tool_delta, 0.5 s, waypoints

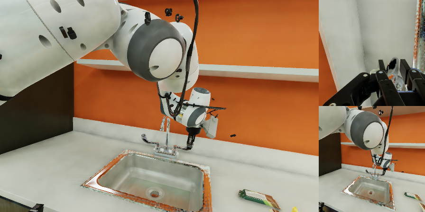R 191 318 805, 4 88 46, -32 45 -83, 28. Camera 521, 1 14 99, 100 -7 0

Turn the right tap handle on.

R507498502501504499499
